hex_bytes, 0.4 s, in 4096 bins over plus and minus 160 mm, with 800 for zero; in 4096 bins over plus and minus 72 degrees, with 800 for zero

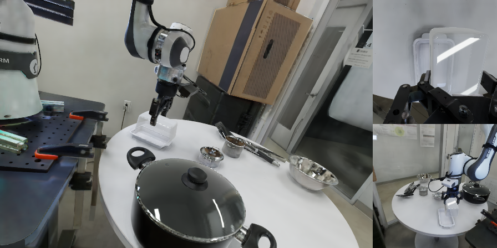R -29 293 685, -1 100 -2, -32 -2 -95, 79. Camera 397, 11 36 93, 96 -28 0

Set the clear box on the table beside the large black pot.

982A3D85A8007F97FE847
